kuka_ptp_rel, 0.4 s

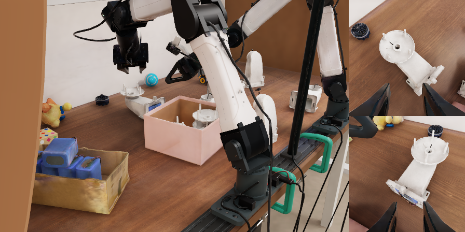R joints 27 107 64 7 -7 3, 449 -5 135, 67 47 -58, 50 -86 -12, 27. L joints -11 121 107 -42 23 28, 513 88 174, 42 -48 -77, -72 -69 4, 36. Camera -289 807 480, 61 -69 -40, -75 -66 -1

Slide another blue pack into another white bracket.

R: PTP_REL {A1 3.23, A2 -1.27, A3 1.83, A4 -7.72, A5 9.25, A6 8.63}
R: GRIP(39.4)
L: PTP_REL {A1 3.85, A2 -9.74, A3 -11.68, A4 2.07, A5 -3.95, A6 -5.27}
L: GRIP(47.6)
